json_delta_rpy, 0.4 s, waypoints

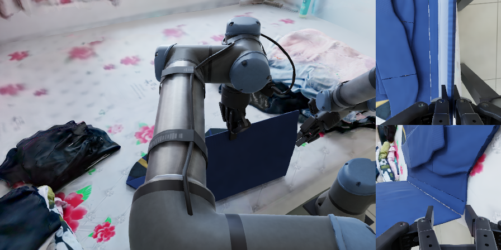R 269 -349 110, 6 86 -51, -3 -51 -86, 43. L 240 9 326, -6 1 -100, -99 9 6, 7. Camera -208 392 866, 66 -36 -66, -47 -88 0

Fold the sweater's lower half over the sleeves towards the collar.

{"right": {"position": {"x": 0.1, "y": 0.0, "z": 0.1}, "grip": 0.48}, "left": {"position": {"x": 29.1, "y": -1.7, "z": -0.1}, "rotation": {"roll": 0.5, "pitch": 5.3, "yaw": 0.0}, "grip": 0.00}}
